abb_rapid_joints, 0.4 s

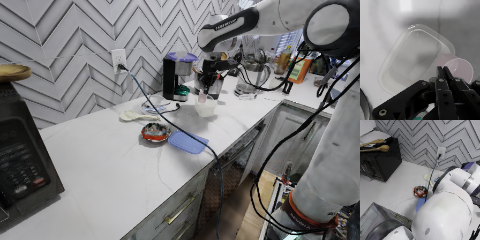R joints -13 7 -14 -107 3 116 -18, 538 -257 141, -1 0 -100, 17 98 0, 5. Camera 163 511 504, 47 -69 -55, -80 -60 7
MoveAbsJ [-12.8,7.4,-13.9,-107.2,3.0,115.6,-18.1], vmax, fine, tool0;
g_MoveTo 4.5;

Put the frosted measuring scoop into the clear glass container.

MoveAbsJ [-15.6,11.6,-15.0,-104.7,5.0,117.1,-23.9], vmax, fine, tool0;
g_MoveTo 0.2;
